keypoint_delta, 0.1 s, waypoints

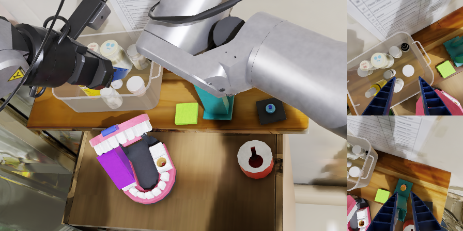R -104 572 411, -9 87 48, 98 0 19, 24. L -291 593 435, 24 88 42, 82 5 -57, 45. Camera 717, -25 85 46, 96 28 0

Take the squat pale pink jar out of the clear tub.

R500500500495499499504500501 L500516490490501512488505491
